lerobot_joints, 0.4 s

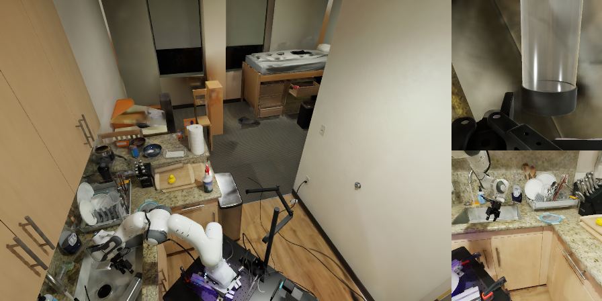R joints 35 46 -2 -88 17 103 93, 433 357 120, -56 -5 -83, 77 32 -54, 89. Camera -483 492 1614, 50 -63 -59, -79 -62 0
{"j1.pos": 34.5, "j2.pos": 46.5, "j3.pos": -1.9, "j4.pos": -87.9, "j5.pos": 17.2, "j6.pos": 103.1, "j7.pos": 93.1, "grip.pos": 100}

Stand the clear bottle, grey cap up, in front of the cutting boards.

{"j1.pos": 35.7, "j2.pos": 48.1, "j3.pos": -1.0, "j4.pos": -94.1, "j5.pos": 18.6, "j6.pos": 110.5, "j7.pos": 92.1, "grip.pos": 100}
